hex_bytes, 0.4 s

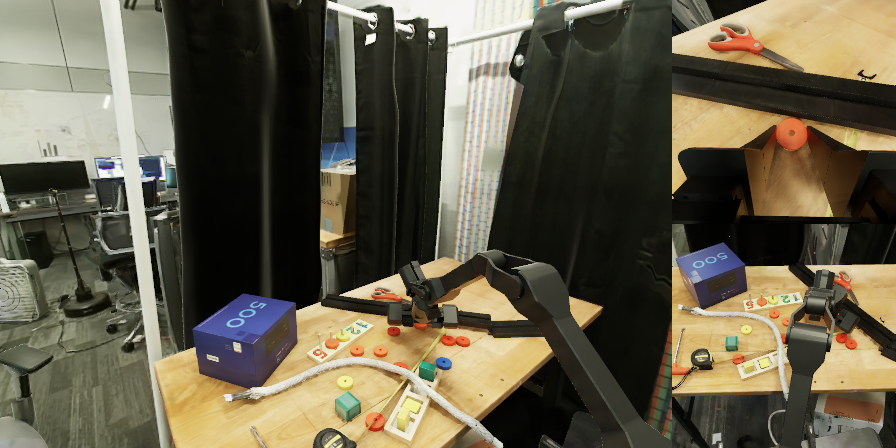R 227 527 854, 11 72 68, 99 0 -16, 33. Camera 541, -1 25 97, 100 3 0

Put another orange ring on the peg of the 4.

8CB7F16CD8138007EBB2E
